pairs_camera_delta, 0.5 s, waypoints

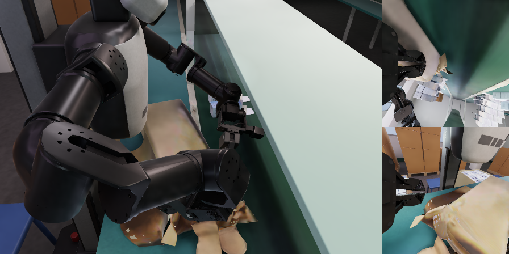R -95 208 780, -63 25 74, 64 70 30, 3. L 124 178 995, -10 92 -38, 16 -36 -92, 3. Camera 818, 0 -81 -58

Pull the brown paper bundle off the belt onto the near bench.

R: position x=+0 y=+0 z=+0 grip=+1 | L: position x=+8 y=-5 z=+0 rotation rx=+0.0 ry=-0.2 rz=-0.7 grip=+1
